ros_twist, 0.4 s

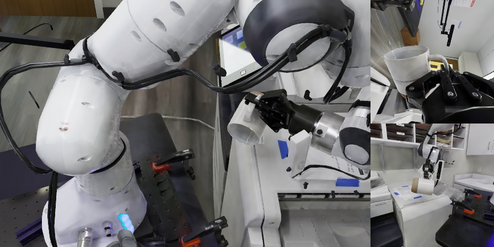R 375 103 186, -53 84 -8, -14 0 99, 10. Camera -11 -460 839, 24 63 -74, 93 -36 0

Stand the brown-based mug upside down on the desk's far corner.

twist: {linear: {x: -0.183, y: 0.047, z: -0.004}, angular: {x: 0.81, y: -0.58, z: 0.94}}
gripper: {position: 0.000}
